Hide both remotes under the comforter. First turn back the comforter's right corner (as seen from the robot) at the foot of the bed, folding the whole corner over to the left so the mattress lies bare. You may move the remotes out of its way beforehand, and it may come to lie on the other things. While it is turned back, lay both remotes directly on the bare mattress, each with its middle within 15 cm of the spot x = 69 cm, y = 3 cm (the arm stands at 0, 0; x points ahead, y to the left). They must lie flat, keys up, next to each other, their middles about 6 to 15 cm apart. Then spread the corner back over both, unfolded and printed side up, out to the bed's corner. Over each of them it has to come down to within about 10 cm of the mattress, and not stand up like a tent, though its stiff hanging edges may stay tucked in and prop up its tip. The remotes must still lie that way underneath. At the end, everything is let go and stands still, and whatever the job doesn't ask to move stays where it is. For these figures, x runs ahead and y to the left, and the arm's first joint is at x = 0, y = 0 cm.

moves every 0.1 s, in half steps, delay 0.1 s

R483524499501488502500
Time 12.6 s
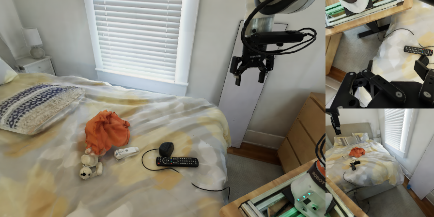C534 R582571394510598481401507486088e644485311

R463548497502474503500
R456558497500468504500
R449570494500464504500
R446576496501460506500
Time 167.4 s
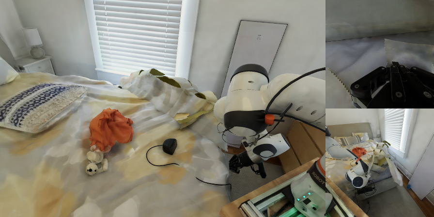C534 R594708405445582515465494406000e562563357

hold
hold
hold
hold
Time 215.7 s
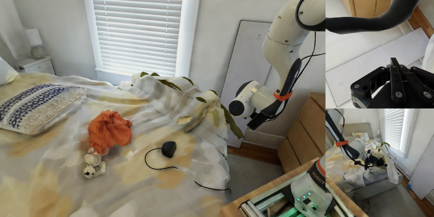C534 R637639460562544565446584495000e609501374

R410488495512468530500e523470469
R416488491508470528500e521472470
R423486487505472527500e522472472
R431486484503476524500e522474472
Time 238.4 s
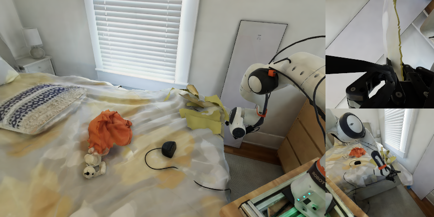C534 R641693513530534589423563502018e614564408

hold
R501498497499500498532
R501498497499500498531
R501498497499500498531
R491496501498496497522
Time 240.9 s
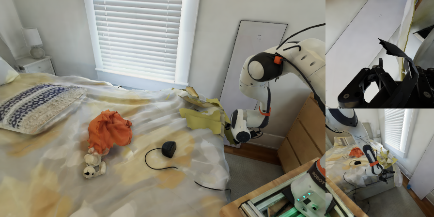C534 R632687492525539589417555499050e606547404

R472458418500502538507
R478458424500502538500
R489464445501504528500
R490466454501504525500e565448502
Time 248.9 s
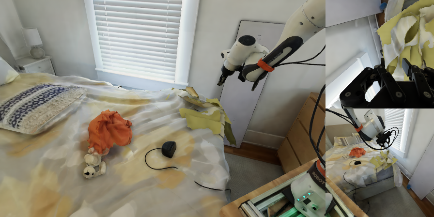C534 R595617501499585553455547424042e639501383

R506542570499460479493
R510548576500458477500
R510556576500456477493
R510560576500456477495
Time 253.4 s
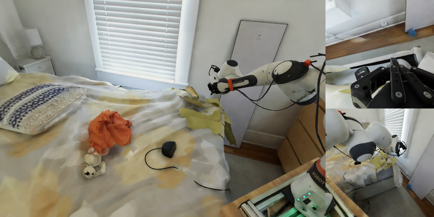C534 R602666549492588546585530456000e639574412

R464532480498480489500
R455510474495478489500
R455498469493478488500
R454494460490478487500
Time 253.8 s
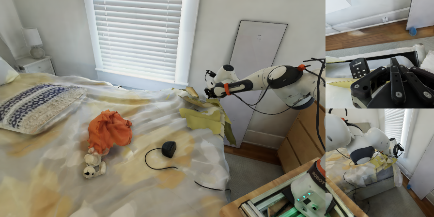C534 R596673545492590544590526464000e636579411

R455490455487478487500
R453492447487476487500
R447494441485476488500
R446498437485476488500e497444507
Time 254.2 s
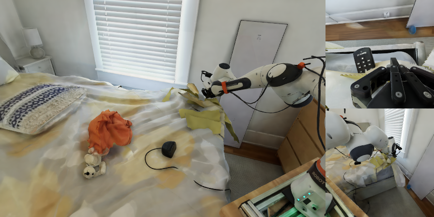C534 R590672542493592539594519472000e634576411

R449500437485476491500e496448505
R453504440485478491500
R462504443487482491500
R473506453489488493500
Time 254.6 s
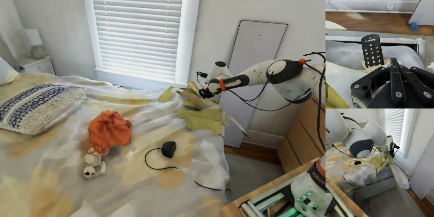C534 R584671536493594533597514481000e632572412

R478506457491490494500
R481506458491490494500
R481508458491490494500
R481508458490490495500
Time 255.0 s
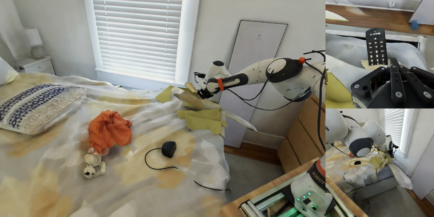C534 R581671534493595531598512485000e631571412

R480508456490490495500
R480508456490492495500
R485508460491494496500
R487508464492494498500
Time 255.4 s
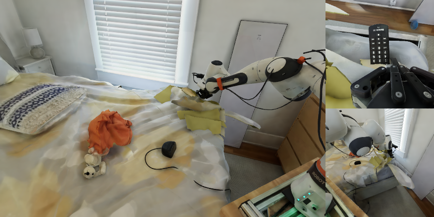C534 R579671532494595529599510488000e631570412

R490508466493496497500
R492510468493496497500
R493510469493496497500
R494510468493496497500
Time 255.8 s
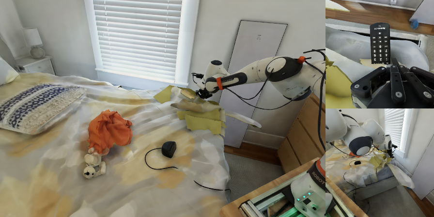C534 R579671532494596529599510488000e630570412

R495510470493498497500
R497512473494498499500
R501512478
R504512483
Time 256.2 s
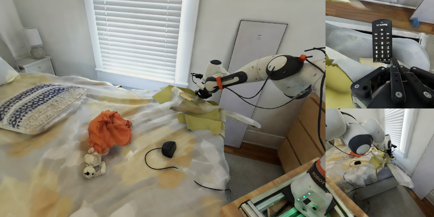C534 R577670530494596527599509490000e631568412

R504512491
R504508495
R500504500
R498500504
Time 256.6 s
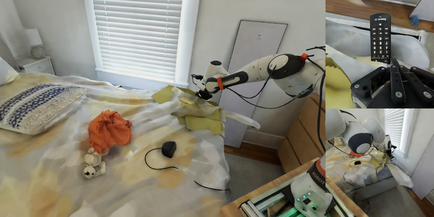C534 R578672527495597525599508490000e632567412

R496500505
R497498507
R497498507
R497498507
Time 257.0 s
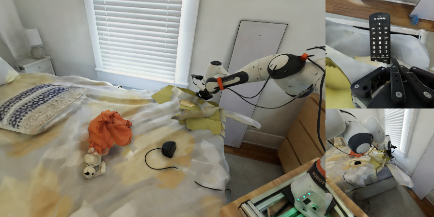C534 R578672527495597525599508489000e632567412

R497498507
R497498507
R497498507
R497498507
R490498518511500498517
R486496530518498496517
R478496537525498491532
R469496538527498490521
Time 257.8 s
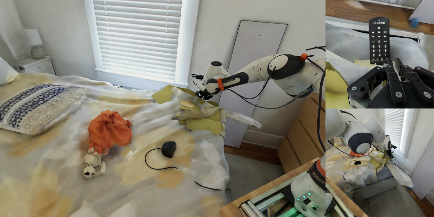C534 R579671530495595530599508490015e631567412

R469496538528498487535
R469496541528496487528
R471496544529496489536
R469498545530496491526
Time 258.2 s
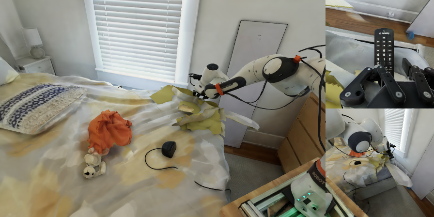C534 R576670535500591542600504492048e627568412

R474502533522498493517
R475504520514498496507
R479518511508498497500
R483532506
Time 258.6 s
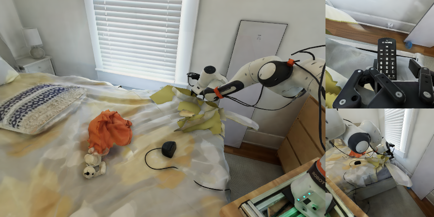C534 R574669539503586551600501492070e624571411

R486532504
R488540503
R489542502
R488544500
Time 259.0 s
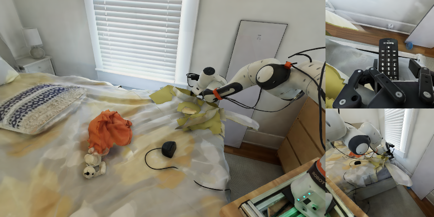C534 R574671540503586552600502492070e623574410

R490540499
R489540497
R488540496
R489544493498496497500
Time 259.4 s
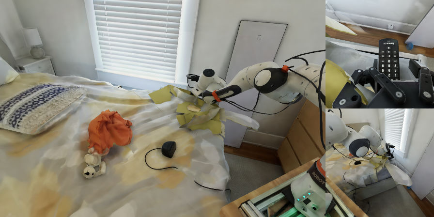C534 R574673541503585553600503491070e622577409

R489548490498494497500
R488544489498494497500
R488540489496494498500
R487534487495494496500
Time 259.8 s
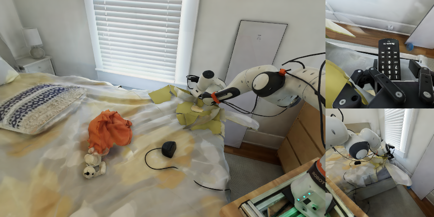C534 R574675541503584554600503490070e621581408

R487532487495494496500
R488530484493494497500
R488528484493494497500
R488528484493494497500
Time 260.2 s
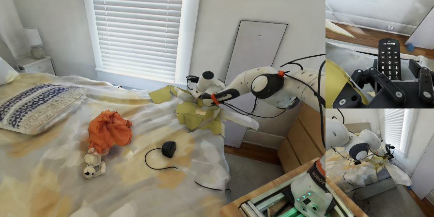C534 R574676541503584554600502491070e620583408

R488528484493494497500
R488528484494496499500
R488528484494496499500
R488528484494496499500
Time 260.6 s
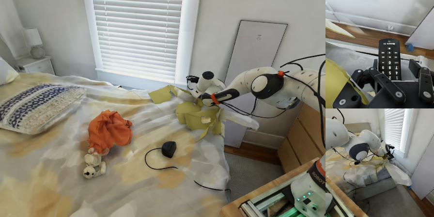C534 R574676542503584554600502491070e620583408

R488528484494496499500
R488526484494496499500
R488526484494496499500
R488528484494496499500
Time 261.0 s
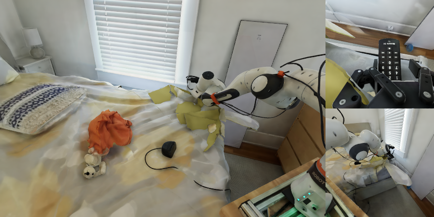C534 R574676542503584554600502491070e620583408

R485510476490496499500
R484494470486496500500
R482478464483496499500
R482462457478496499500
R485468460480496498500
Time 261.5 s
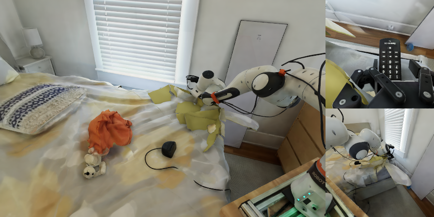C534 R573675541503585553600502492070e621580409

R488476465483496499500
R494486471487496499500
R494494475487498499500
R495498477490498499500
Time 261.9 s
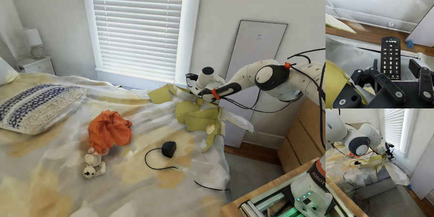C534 R572671539503587550600501492070e622574410

R494498480490498499500
R494498483492498498500
R492498484492498498500
R492498486493496500500
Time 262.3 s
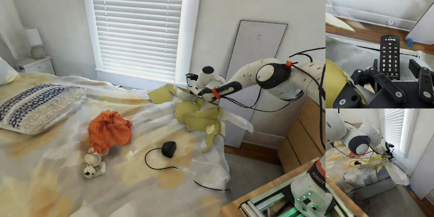C534 R573671538503588548600501491070e623573410

R491500489496496500500
R492502491
R493504493
R491504494
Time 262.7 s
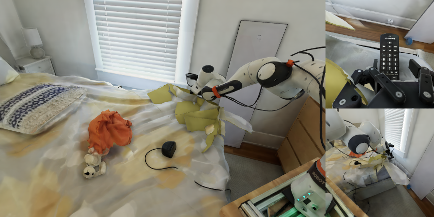C534 R573670537503588547600501491070e623571410

R492504495
R492504495
R492504495
R492504495
R493504497
R493504497
R493504497
R493504497
R493504497
R489504486
R487504475
R484504467
R484506470
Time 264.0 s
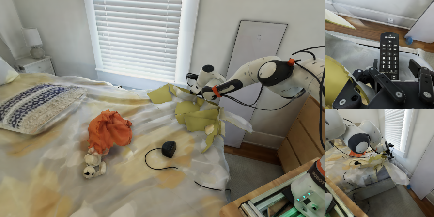C534 R572670536503589546600501492070e624570411

R483510468
R480514468
R479516466
R477518463
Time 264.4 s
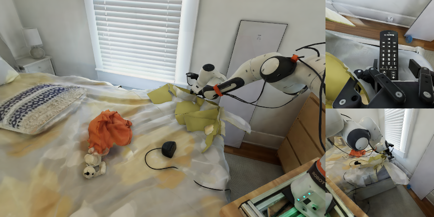C534 R572668534503589545600501491070e625566411

R475520459502494499500
R473522460502494499500
R473526465501492497500
R474528467501492497500
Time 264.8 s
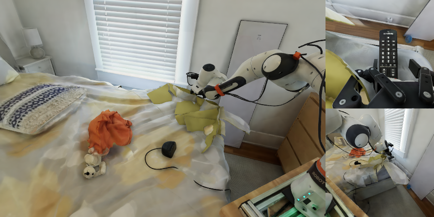C534 R572667532503589546599502490070e626563411

R474530469501492497500
R475530471501492497500
R475530471501492497500
R475532471501492497500
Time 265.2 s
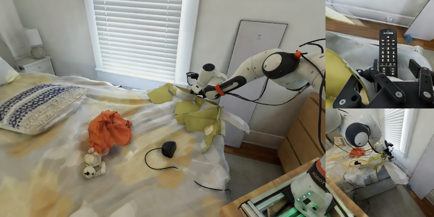C534 R573667532504589546599501489070e626562411

R475532471501492497500
R473532472501492497500
R474532474501492497500
R474532474501492497500
R474532474501492497500
R474532474501492497500
R474532474501492497500
R500500500500500500500
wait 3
R496502498
R496502498
R494504506502498503486
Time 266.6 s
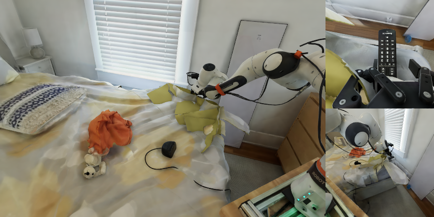C534 R573667532504589546599501489070e626562411

R494506513503498508486
R494506520505496511475
R491508527506496513486
R492510536508496516472
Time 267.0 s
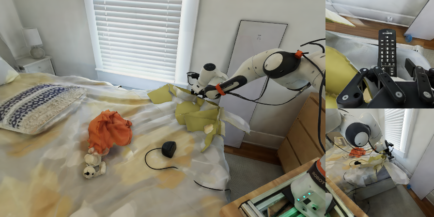C534 R573667532502589545599503490050e627562411

R495512541510496515482
R497512549511496517472
R501512554512498516479
R507514557512498516476
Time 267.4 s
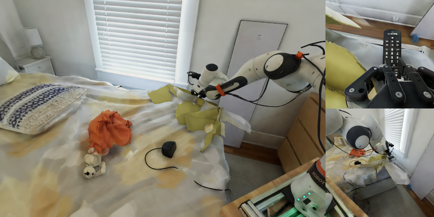C534 R570667533495589546599509493019e628564412

R512512561512500516486
R516518556513502513487
R520522551513504509500
R524528546510504505500
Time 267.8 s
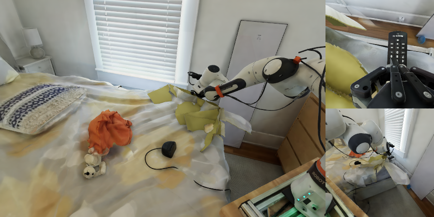C534 R568669535489588547599515495000e628570411

R524530542509504504500
R523530540511504503500
R524530539511504503500
R524520539512504500500
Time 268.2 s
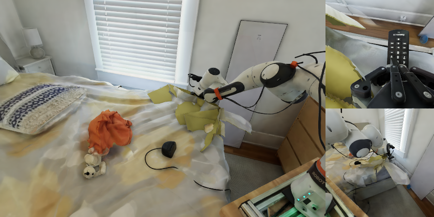C534 R568674536487588546598517495000e627575411

R524510539510506501500
R525512525504506500500
R526512512499506498500
R525512503492504495500
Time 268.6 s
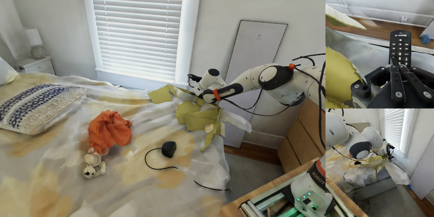C534 R567674537486587547598518495000e626577410

R525512494488504496500
R525512487482504494500
R527512483482504494500e494488501
R526512481482504494500e494486501
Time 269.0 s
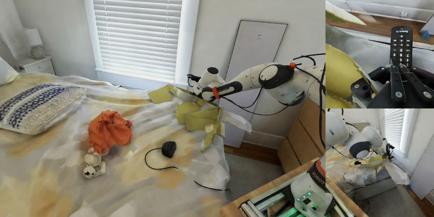C534 R567674535487590542598517494000e626576410

R523512481484502493500
R521512480487502491500
R516514480487500491500
R515514479487500491500
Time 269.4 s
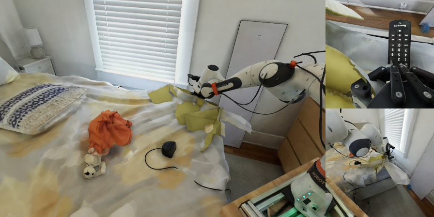C534 R568674532488593535598516491000e625574411

R511516476487500494500
R509516480490500495500
R507516484492500495500
R506518487495500496500
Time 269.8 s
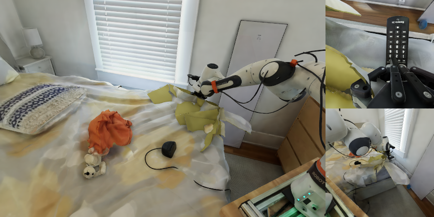C534 R568674530489595531599514491000e625573411

R504518488495498496500
R505518490
R505518490
R505518490
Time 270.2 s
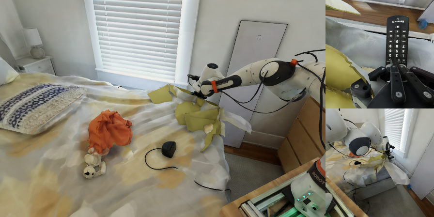C534 R568674530489595530599514491000e625572411

R505518490
R505518490
R505518490
R505518490
R505518490
R505518490
R505518490
R507500500507500496514
R508482514517500497512
R509474525526502500525
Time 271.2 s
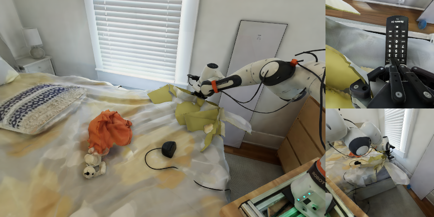C534 R569673530490595531599513492008e625572411

R505470535532504501516
R511474540533506503531
R513478544532506506521
R515480547530506507529
